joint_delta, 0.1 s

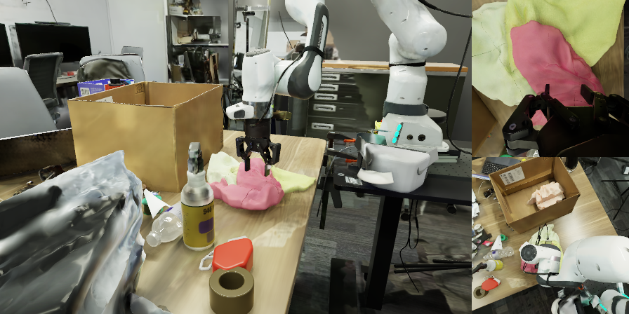R joints 11 35 24 -126 -31 154 -13, 419 331 69, -1 0 -100, -95 30 1, 61. Camera 204 1222 456, 28 -89 -35, -95 -30 0

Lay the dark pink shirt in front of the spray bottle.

R512529488522490511507501
